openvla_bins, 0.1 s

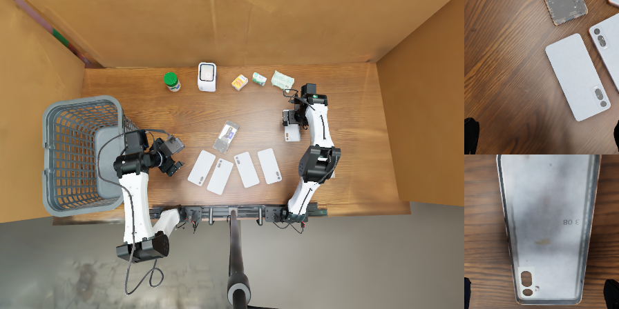R 301 -156 984, -1 15 99, 100 0 1, 94. L -233 2 816, 34 -12 93, 64 76 -13, 95. Camera 1019, 0 -15 -99

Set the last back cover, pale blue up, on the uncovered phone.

128 128 128 128 128 128 255 128 128 128 128 128 128 255
